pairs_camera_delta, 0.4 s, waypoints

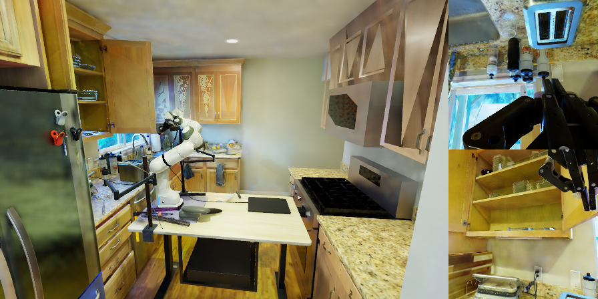R -648 -161 2121, -69 62 37, -33 18 -93, 0. Camera 772, 0 -98 -20

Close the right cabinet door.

position x=-8 y=-32 z=+69 rotation rx=+0.7 ry=-0.5 rz=-1.2 grip=-1
